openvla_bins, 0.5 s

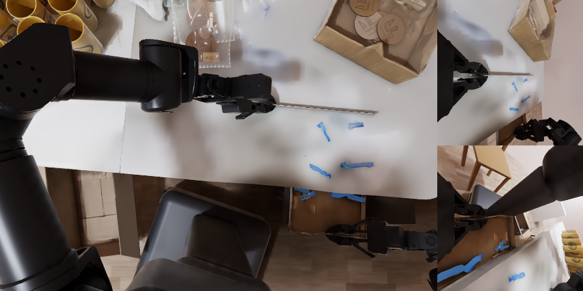R 308 243 893, -82 9 57, 10 -95 29, 3. L 128 -105 834, 71 7 70, -8 100 -2, 3. Camera 851, 4 -3 -100

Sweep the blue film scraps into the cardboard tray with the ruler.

128 128 128 128 128 128 0 127 144 124 128 124 128 0
